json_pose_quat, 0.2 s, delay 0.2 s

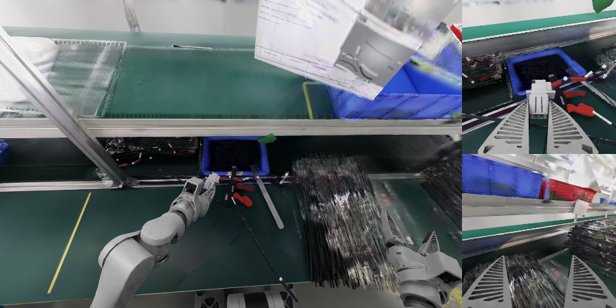R 277 -459 275, 78 -59 -19, -60 -80 3, 119. L 475 183 169, 69 -30 -65, -40 -92 0, 36. Camera 160 149 830, 58 -8 -81, -6 -100 6
{"right": {"position": [0.277, -0.459, 0.275], "rotation": [0.209, 0.736, -0.235, 0.599], "gripper": 0.119}, "left": {"position": [0.475, 0.183, 0.169], "rotation": [0.084, 0.890, -0.188, 0.408], "gripper": 0.036}}

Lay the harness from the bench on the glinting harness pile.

{"right": {"position": [0.257, -0.493, 0.290], "rotation": [0.246, 0.703, -0.282, 0.605]}, "left": {"position": [0.484, 0.121, 0.185], "rotation": [0.102, 0.878, -0.231, 0.406], "gripper": 0.000}}
